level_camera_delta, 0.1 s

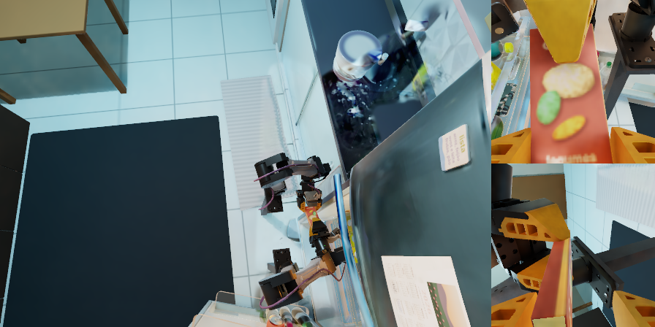R 299 1227 129, -17 38 91, 2 92 -38, 48. L 287 1235 191, 10 46 -88, -99 0 -11, 46. Camera 1248, 0 95 31, 100 0 0

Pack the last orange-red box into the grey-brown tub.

R512491505502501496499 L500500500500500500489
